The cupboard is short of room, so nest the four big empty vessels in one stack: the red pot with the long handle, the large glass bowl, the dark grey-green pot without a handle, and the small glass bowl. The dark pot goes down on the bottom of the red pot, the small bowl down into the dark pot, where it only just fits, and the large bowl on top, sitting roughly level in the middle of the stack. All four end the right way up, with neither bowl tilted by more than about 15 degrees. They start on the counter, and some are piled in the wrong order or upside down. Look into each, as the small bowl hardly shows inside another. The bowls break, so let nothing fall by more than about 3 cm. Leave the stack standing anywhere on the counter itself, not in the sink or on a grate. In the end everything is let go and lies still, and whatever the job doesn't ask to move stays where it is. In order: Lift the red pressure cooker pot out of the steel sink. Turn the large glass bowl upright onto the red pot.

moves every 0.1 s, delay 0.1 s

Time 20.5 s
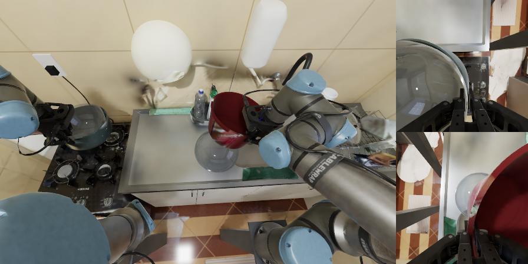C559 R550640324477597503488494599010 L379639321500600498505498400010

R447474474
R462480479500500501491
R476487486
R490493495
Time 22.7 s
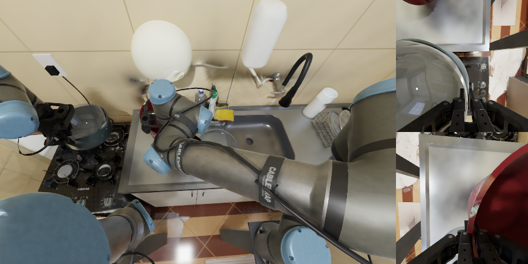C559 R464664335495599510488489599009 L379639321500600498505498400010

R440556494505500496491
R463536495503499497491
R484516497
R496504499
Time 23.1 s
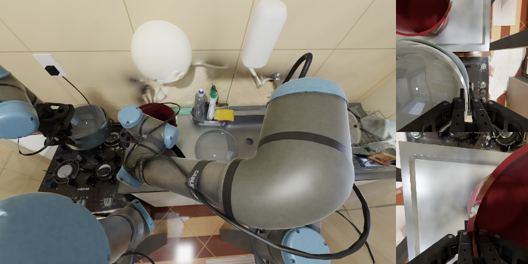C559 R448679334499599515488485598009 L379639321500600498505498400010

R499501498
R499501498
hold
hold
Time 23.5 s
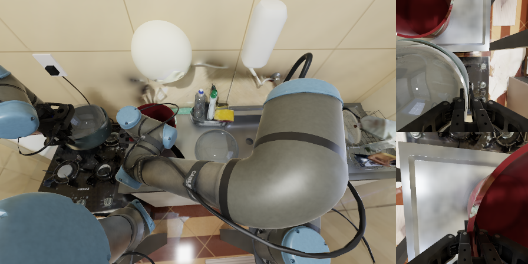C559 R448679334499599515487485598009 L379639321500600498505498400010

hold
R500504500
R500507500
R500509500
R501510500
R500507500500500500536
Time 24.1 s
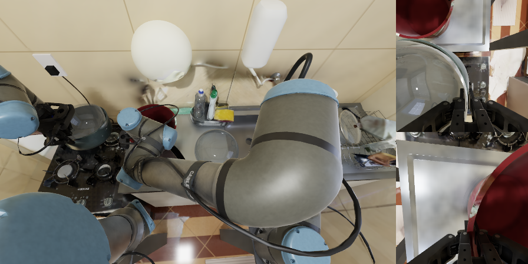C559 R448682334499599515487485598009 L379639321500600498505498400010

R500504500500500500536
R500501500500500501536
R500502500500500500525
R501502499500500500513
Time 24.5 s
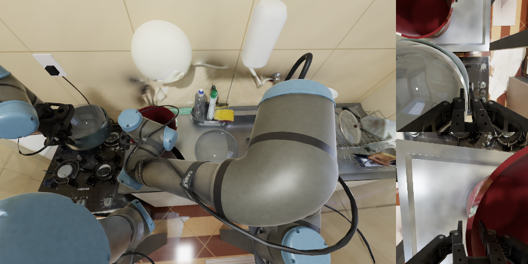C559 R448683334498599515487485598044 L379639321500600498505498400010

hold
R501496498500500500507
R500489499500500500507
R500484498500500500514
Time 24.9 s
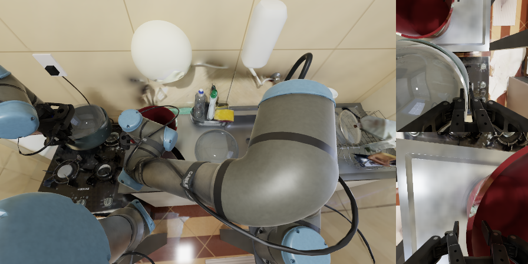C559 R448681334499599515487485598051 L379639321500600498505498400010

R500483499500500500508
R500484498500500500514
R500484499500500500508
R499484499500500500514
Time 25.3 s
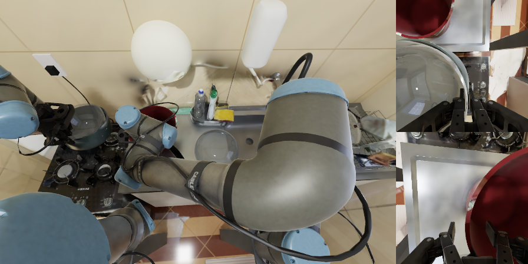C559 R448676333499599515487485598066 L379639321500600498505498400010

R499483499500500501508
R499483499500500501514
R500483498500500500508
R500484498500500500514
